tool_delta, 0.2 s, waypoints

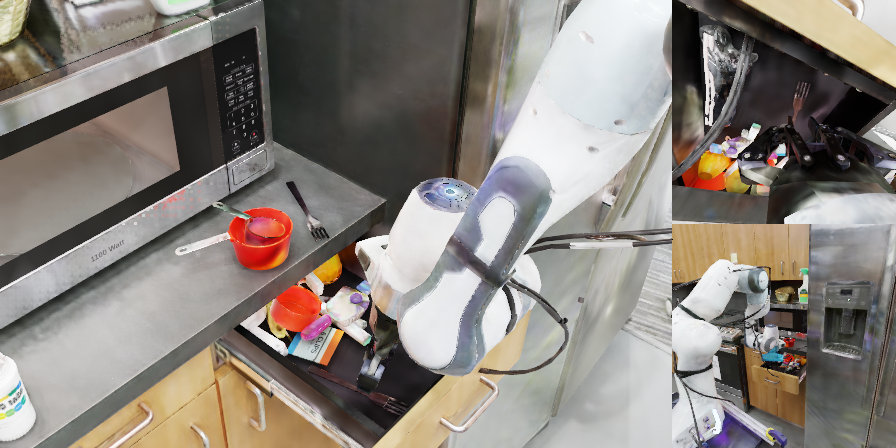R 48 812 674, -21 97 7, -35 -1 -94, 34. Camera 720, 0 63 78, 100 0 0

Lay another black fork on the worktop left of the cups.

R497496530500499501501
